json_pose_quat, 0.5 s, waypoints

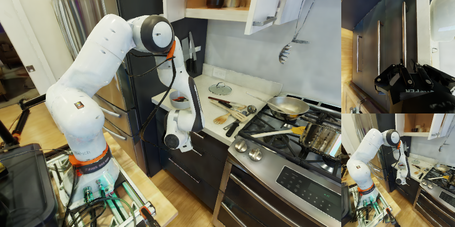R 547 29 -67, 75 42 -51, 55 2 83, 31. Camera -47 -517 627, 52 63 -58, 76 -65 -3
{"arm": {"position": [0.547, 0.029, -0.067], "rotation": [0.195, 0.530, 0.689, 0.455], "gripper": 0.031}}

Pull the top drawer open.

{"arm": {"position": [0.560, 0.038, -0.082], "rotation": [0.186, 0.536, 0.693, 0.444]}}
